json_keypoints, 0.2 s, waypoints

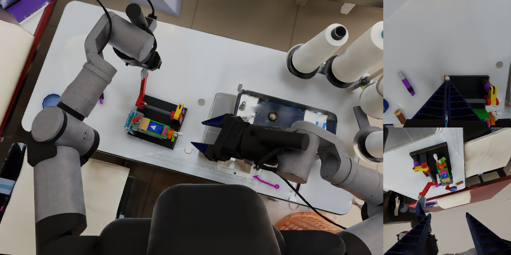R 289 -23 285, 22 68 -70, -87 45 17, 63. L 527 142 173, 17 -6 -98, -34 -94 0, 5. Camera 145 -1 1159, 18 0 -98, 0 -100 0
{"right": {"points": [263.4, -105.3, 368.6, 325.4, -42.2, 277.6, 253.2, -4.7, 291.8]}, "left": {"points": [506.6, 149.4, 291.4, 522.6, 129.9, 173.4, 531.1, 153.7, 173.3]}}

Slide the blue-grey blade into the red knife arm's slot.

{"right": {"points": [263.3, -105.4, 368.4, 325.7, -42.5, 277.3, 252.9, -4.6, 291.8]}, "left": {"points": [508.5, 149.4, 290.6, 523.8, 133.1, 172.3, 530.5, 151.9, 172.2]}}
